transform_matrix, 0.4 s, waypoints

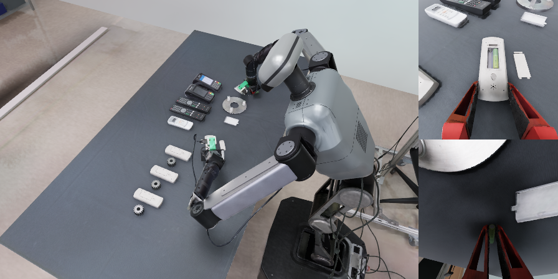R 325 -490 16, -11 -13 -99, 76 -65 0, 9. L 370 22 15, 36 -64 -68, -88 -48 -1, 49. Camera 25 835 1167, 26 -59 -76, -91 -40 0
right matrix: 0.638 0.763 -0.107 0.325 0.751 -0.647 -0.133 -0.490 -0.171 0.004 -0.985 0.016; gripper: 0.009
left matrix: 0.323 -0.876 0.359 0.370 -0.593 -0.483 -0.644 0.022 0.737 -0.005 -0.675 0.015; gripper: 0.049

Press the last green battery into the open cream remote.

right matrix: 0.637 0.763 -0.107 0.325 0.752 -0.646 -0.131 -0.490 -0.170 0.003 -0.986 0.031; gripper: 0.000
left matrix: 0.332 -0.872 0.359 0.370 -0.598 -0.489 -0.635 0.026 0.730 -0.003 -0.684 0.013; gripper: 0.005
